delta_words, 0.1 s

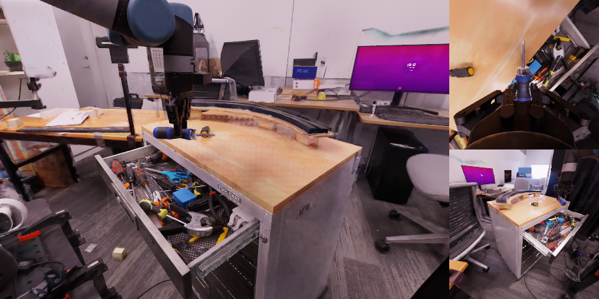R -128 208 603, -6 100 -5, -18 -6 -98, 33. Camera 295, 0 41 91, 100 1 0

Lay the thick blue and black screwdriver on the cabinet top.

R right 64 down 1 away 25 tipaway 1 ccw 20 tipleft 1 close 33
